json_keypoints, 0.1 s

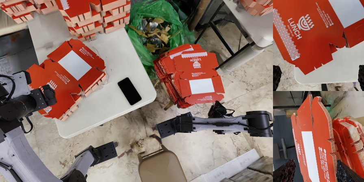R 24 -558 42, 74 -51 -44, -35 26 -90, 51. L 279 277 471, 49 1 -87, 0 -100 0, 94. Camera 42 -11 984, 25 -9 -96, -34 -94 0
{"right": {"points": [-64.0, -496.6, 95.1, 37.0, -567.5, 74.3, 11.8, -549.1, 10.6]}, "left": {"points": [220.1, 276.6, 575.0, 279.5, 220.3, 470.4, 279.0, 334.3, 470.9]}}

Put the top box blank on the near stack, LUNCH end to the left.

{"right": {"points": [-62.8, -498.2, 91.5, 38.0, -568.9, 69.8, 12.8, -550.5, 6.8]}}
